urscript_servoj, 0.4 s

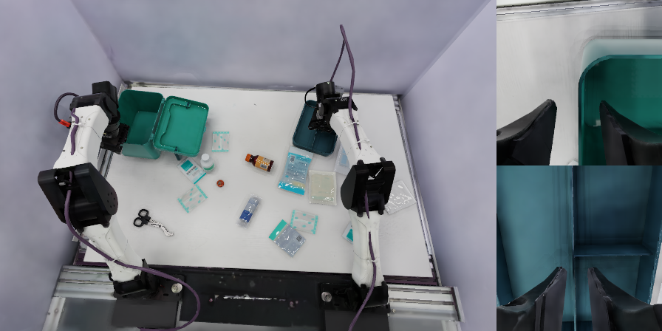R joints 10 150 137 -52 15 26, 571 -231 41, 46 -17 -87, -33 -94 2, 20. L joints 14 125 111 -67 -27 -69, 422 465 108, 2 48 -88, 100 -6 -1, 43. Camera 49 10 866, 39 2 -92, 5 -100 0
servoj([0.1755, 2.6122, 2.3987, -0.9118, 0.2625, 0.4469]) # right
rq_move(200) # right
servoj([0.2521, 2.1813, 1.9306, -1.1646, -0.4685, -1.2097]) # left
rq_move(136) # left

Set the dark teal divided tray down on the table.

servoj([0.1763, 2.6112, 2.3289, -0.8442, 0.2449, 0.4383]) # right
rq_move(198) # right
servoj([0.2565, 2.1348, 1.8946, -1.1150, -0.4720, -1.1933]) # left
rq_move(138) # left
